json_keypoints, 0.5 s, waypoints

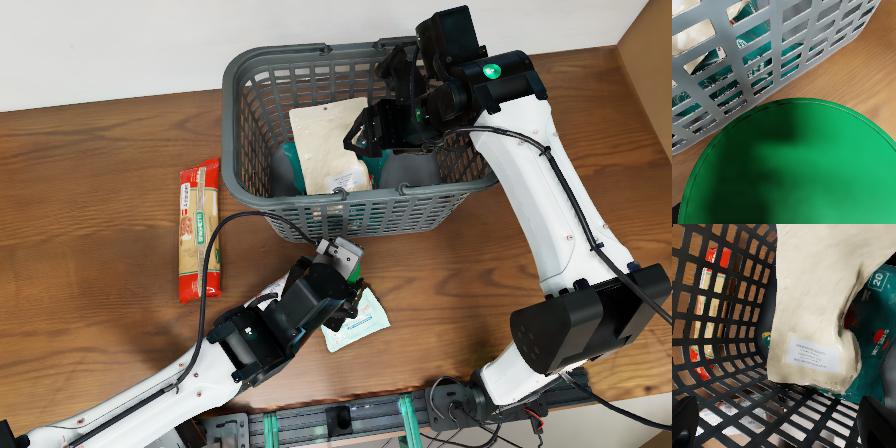R 384 -99 280, 32 51 -80, 23 -86 -45, 77. L 221 -29 152, 58 -46 -67, -64 -77 -1, 67. Camera 21 -1 830, 39 -5 -92, -13 -99 0
{"right": {"points": [345.8, -160.2, 375.6, 373.0, -57.4, 301.8, 395.5, -140.9, 257.6]}, "left": {"points": [152.2, 26.5, 233.2, 193.5, -62.8, 151.9, 248.9, 4.2, 152.9]}}

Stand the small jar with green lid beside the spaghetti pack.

{"right": {"points": [270.9, -85.9, 427.4, 254.7, 6.3, 336.4, 335.3, -54.7, 318.2]}, "left": {"points": [163.2, 133.5, 242.5, 239.3, 79.4, 163.5, 256.1, 123.4, 163.6]}}
